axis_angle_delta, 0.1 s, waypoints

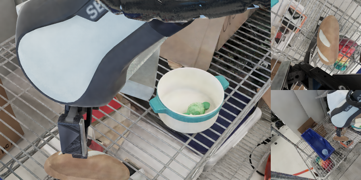R 645 106 125, 0 0 -100, -58 81 0, 88. Camera 341 336 606, 46 -51 -72, -74 -67 0

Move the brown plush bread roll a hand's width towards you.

done
